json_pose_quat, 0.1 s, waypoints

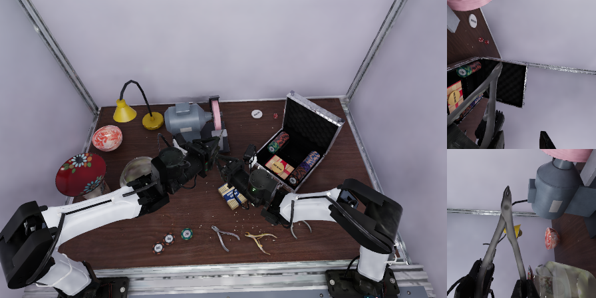R 337 19 203, 76 65 1, 6 -5 -100, 6. L 341 21 268, 75 -64 -16, 16 -5 99, 34. Camera -90 -2 882, 56 0 -83, -3 -100 -2
{"right": {"position": [0.337, 0.019, 0.203], "rotation": [0.635, -0.648, 0.272, -0.322], "gripper": 0.006}, "left": {"position": [0.341, 0.021, 0.268], "rotation": [0.599, 0.680, 0.342, 0.250], "gripper": 0.034}}

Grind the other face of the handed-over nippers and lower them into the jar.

{"right": {"rotation": [0.639, -0.644, 0.272, -0.321], "gripper": 0.000}, "left": {"position": [0.340, 0.021, 0.266], "rotation": [0.598, 0.681, 0.341, 0.249]}}
